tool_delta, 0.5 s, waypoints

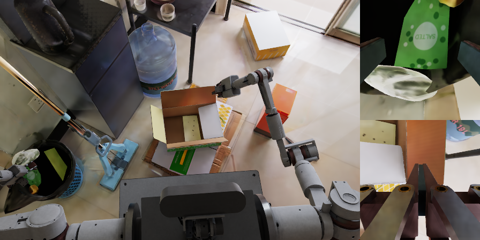R 153 1174 676, -35 88 32, -12 -37 92, 0. L -708 1236 295, -16 96 25, -72 6 -69, 76. Camera 1503, -1 91 41, 100 1 0

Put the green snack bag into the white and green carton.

R500500500500500500500 L502501540500501500496
